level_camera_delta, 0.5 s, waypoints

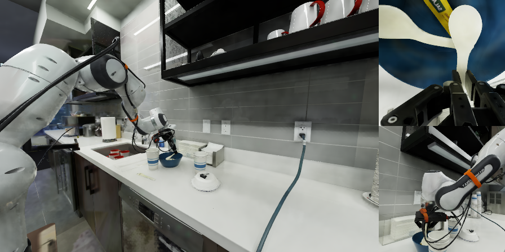R -101 276 886, 40 91 15, -35 0 94, 12. Camera 359, 0 9 100, 100 0 0

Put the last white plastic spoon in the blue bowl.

R502516498500501500488
